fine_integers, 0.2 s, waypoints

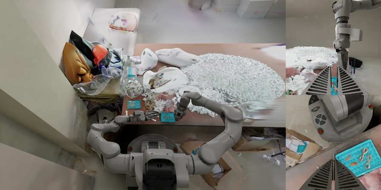R 458 -211 54, -4 5 -100, 45 89 3, 3. L 474 -31 126, 21 -98 0, -98 -21 0, 16. Camera -131 50 1296, 57 3 -82, 2 -100 -3
45831,-21100,5361,-7207,-30038,-628,262,47448,-3109,12644,13689,-10996,13628,1573

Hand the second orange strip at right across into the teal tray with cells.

46772,-20504,7298,-8829,-29292,-969,136,47465,-3100,12639,13704,-10984,13635,1652
